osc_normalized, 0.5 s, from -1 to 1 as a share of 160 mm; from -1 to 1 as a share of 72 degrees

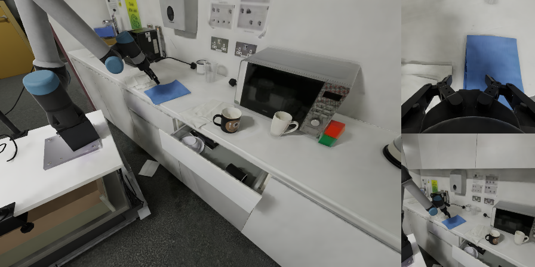R 513 -61 58, 40 -10 -91, -22 -98 0, 85. Camera -41 -941 509, 55 48 -68, 66 -75 0

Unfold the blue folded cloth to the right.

[-0.002, 0.001, -0.051, 0.000, 0.000, 0.000, -1.00]
